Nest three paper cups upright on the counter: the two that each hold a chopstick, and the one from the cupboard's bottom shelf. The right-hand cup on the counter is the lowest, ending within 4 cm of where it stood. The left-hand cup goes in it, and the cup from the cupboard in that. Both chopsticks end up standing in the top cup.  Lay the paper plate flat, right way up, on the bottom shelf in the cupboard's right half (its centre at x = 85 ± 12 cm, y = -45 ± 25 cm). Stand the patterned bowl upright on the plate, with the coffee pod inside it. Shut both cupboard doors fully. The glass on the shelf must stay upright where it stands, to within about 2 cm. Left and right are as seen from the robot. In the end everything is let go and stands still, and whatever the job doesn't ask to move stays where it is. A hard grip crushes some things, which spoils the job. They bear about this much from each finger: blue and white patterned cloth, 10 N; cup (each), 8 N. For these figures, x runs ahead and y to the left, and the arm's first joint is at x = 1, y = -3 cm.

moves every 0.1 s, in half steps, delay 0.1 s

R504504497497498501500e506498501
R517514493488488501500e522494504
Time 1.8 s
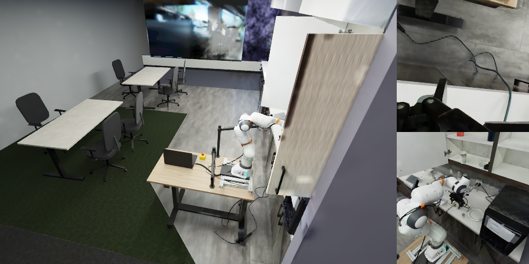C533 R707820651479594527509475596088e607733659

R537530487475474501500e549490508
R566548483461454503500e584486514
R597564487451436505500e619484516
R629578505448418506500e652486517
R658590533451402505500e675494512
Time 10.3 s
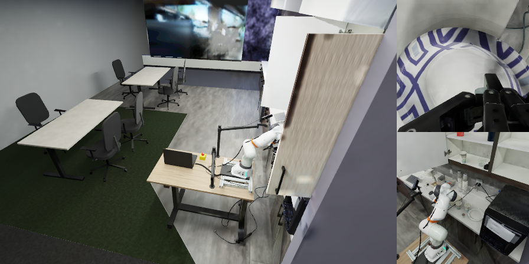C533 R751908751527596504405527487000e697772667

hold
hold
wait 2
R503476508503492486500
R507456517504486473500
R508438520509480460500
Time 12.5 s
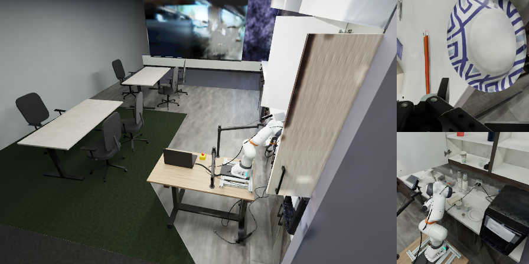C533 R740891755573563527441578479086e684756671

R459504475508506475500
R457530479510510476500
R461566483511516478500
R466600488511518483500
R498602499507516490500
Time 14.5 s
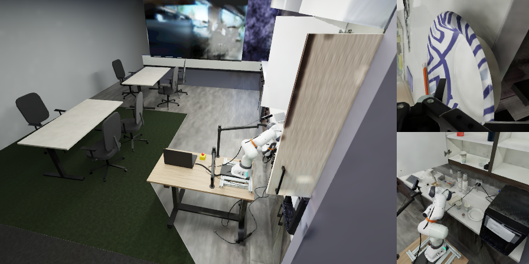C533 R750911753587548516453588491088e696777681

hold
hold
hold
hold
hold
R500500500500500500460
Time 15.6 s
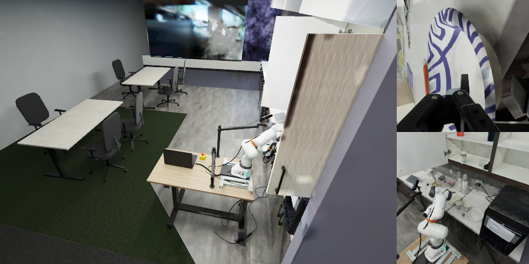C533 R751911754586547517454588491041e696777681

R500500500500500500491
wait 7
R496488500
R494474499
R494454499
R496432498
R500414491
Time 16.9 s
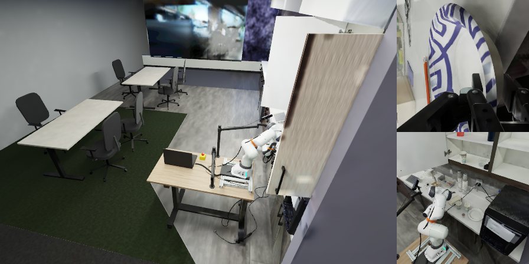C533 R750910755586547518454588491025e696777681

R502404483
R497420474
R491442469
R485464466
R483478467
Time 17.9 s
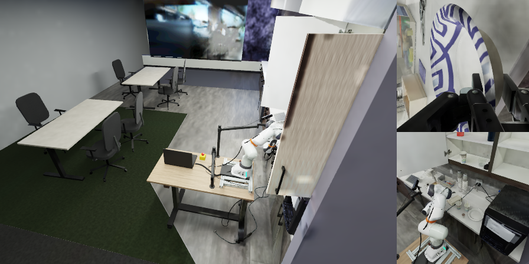C533 R751899755586548518453588490025e692768678

R499490497
hold
R500506504
R500508504
R502508505
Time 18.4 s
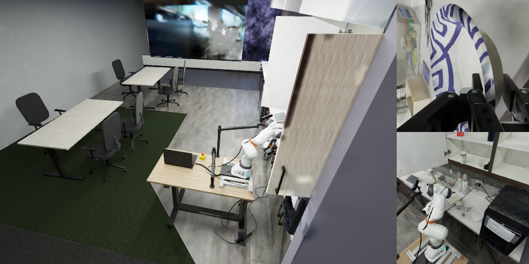C533 R751896753587547517454588490025e690765677

R502508505
R502508505
R502508505
R502508505
R502508505
R502508505
R502506505
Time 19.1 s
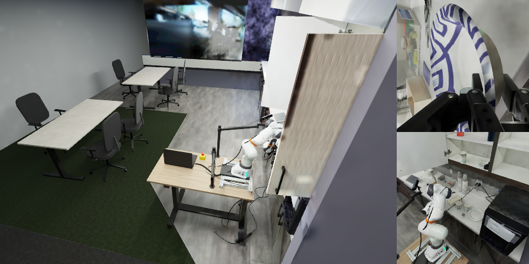C533 R750896753586547517454588491025e690765677

R502506505
R505502504
R506500505
R506498505
R505498504
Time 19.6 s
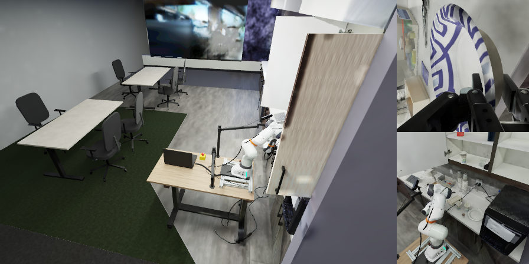C533 R750897754586548517453588492025e690766677

R502500501
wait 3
R495488473498502499500
R491478446498506499500
R479458405498512499500
R469440367498516499500
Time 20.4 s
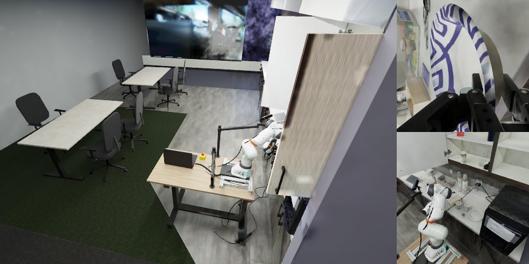C533 R751897752587547516453588492025e690765676

R460420336500520500500
R454402322498524499500
R450396315498524499500
R446396318498524499500
R449402317498526499500
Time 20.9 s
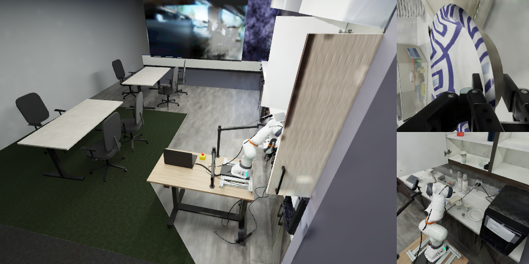C533 R748889728588547506453588498025e681753669

R454408315498530499500
R463416315498534499500
R472422315498538499500
R476428317498540499500
R476434317501540498500
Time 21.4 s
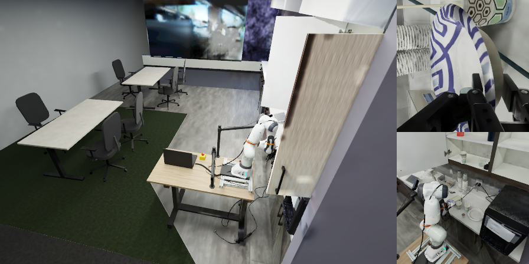C533 R745877698587547489453588506025e661739665

R469438318501536498500
R462440319501534498500
R454440322500532500500
R450438324501530498500
R453440328501528498500
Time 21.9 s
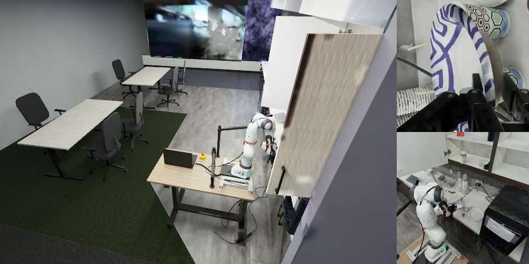C533 R744870667583548470455588516025e646734664

R456444330502526496500e396490527
R474464334501528498500e450494507
R491486335501528498500
R524526360502526501500
R556558385504522502500
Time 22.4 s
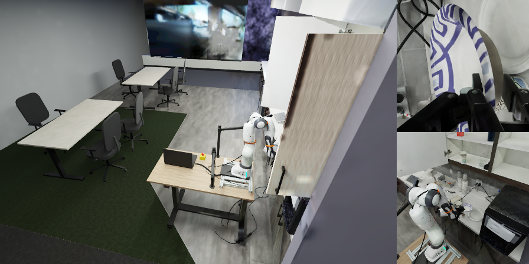C533 R742863635577545455461589522025e639733662

R590596417505518503500
R611628441506516505500
R617646452505514507500
R617652457505512509500
R600640460505510512500
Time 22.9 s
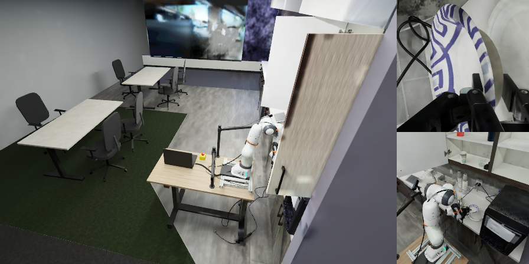C533 R757875621572544446466590528025e660739647

R585622463508506515500
R561598470510502516500
R545576475513500520500
R528558483515498523500
R518546486519496525500
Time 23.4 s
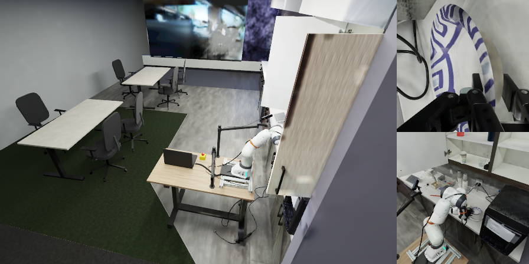C533 R770896616566552445461585534025e680755634

R511536487521498526500e499516462
R503532488520500528500
R500532491522502528500
R502532496522500528500
R502524501517500520500
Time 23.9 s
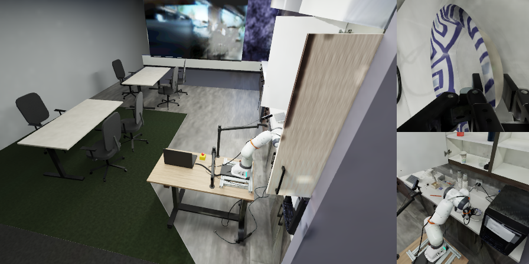C533 R772902614558566452449575542025e681758629

R502516501512500512500
R498512504507500508500
R496508505505500507500
R494504504505500507500
R496502503505500507500
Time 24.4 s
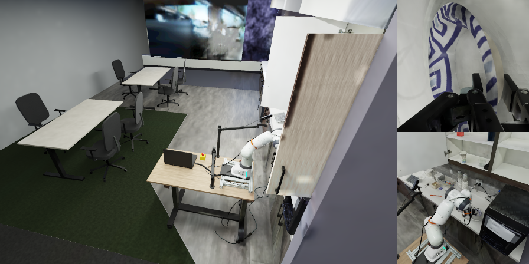C533 R772904614555571455446571545025e682760627

R497500501505500504500
hold
hold
hold
hold
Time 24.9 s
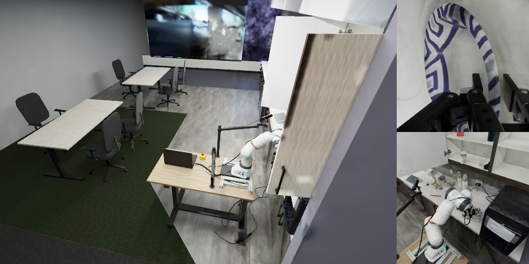C533 R772905613553573457444568547025e681760626

R500498504
R500498504
hold
hold
hold
hold
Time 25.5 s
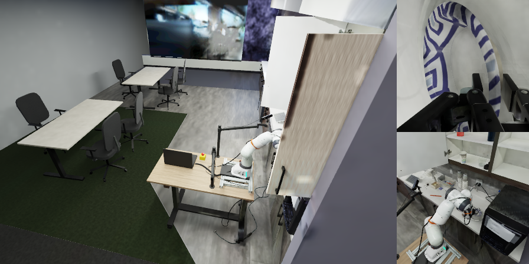C533 R772904614553573457444568547025e681760626

hold
R498500499500502500513
R498500499500502500513
R498500499499500502513
hold
hold
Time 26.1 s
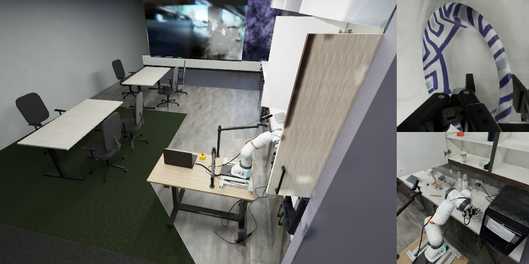C533 R772905614553573457444568547038e681760626

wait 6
R491496505
R484494510
R476492517
R468488520
R461470525
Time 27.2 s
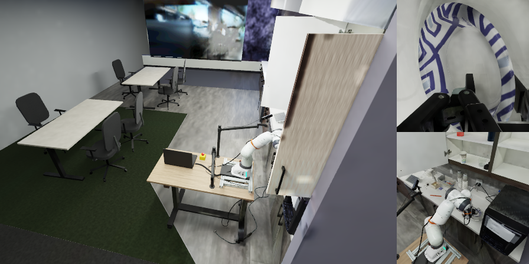C533 R771905615552574458443567547038e681760627

R455450529
R449430531497504496500
R446418534496504494500
R440406537500508491500
R432400543505512489500
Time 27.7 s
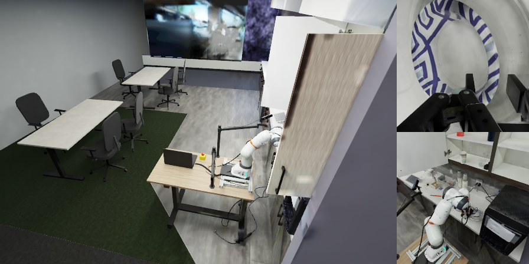C533 R765901621551575458442566547038e677754630

R434402548518528482500
R437408552528540476500
R440418551536550471500
R443430548539552470500
R447446545541554471529
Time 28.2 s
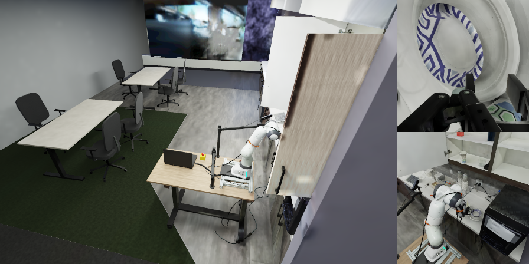C533 R757888631551576459459563566038e666744639

R450460542541556471529
R453478542541556471529
R456494541543556472516
R456502541544558473505
R458506540544558473500
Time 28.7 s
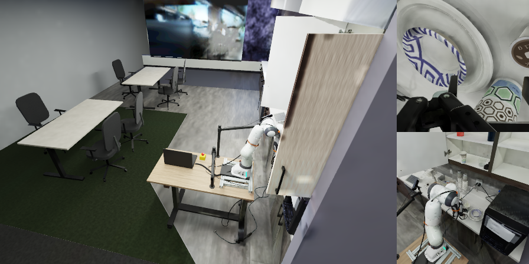C533 R750885640550578462495546589067e661740644

R463502540544558473500
R464496542544556475500
R466490543541554475500
R466484541541554475500
R468480533536548477500
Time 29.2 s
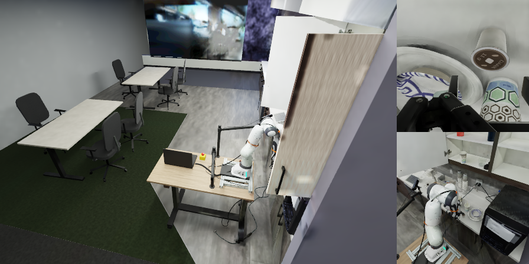C533 R744889648548581467532518593067e660739645

R471476528529542481500
R478474514519528485500
R485474504510518489500
R489474499506510492500
R491476496503508495500
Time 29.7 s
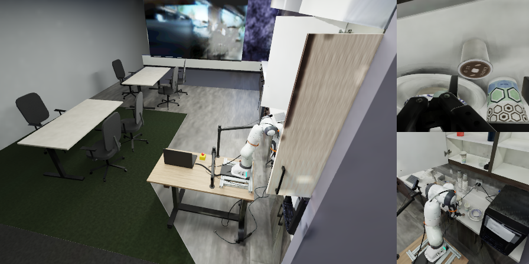C533 R740889653548583470550502586067e659738647

R493478496503506495500
R492478498501506494500
R494480499501504494500
R496484500
R498488499
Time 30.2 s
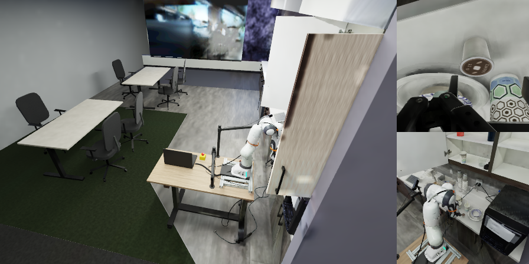C533 R740887653548582470553500585067e657737648

R501496498
hold
R504506502
R503506504
R503506504
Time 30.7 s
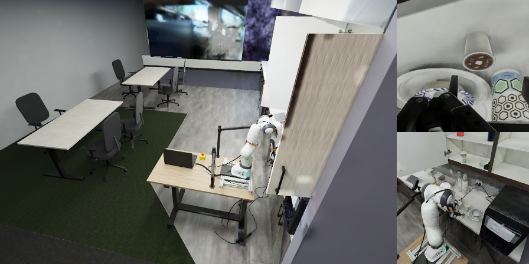C533 R739885652549581469554500584067e655736650

R503506504
R503506504
R504506502
R504506502
R504506502
R504506502
R504506502
R504506502
R504506502
R504504502
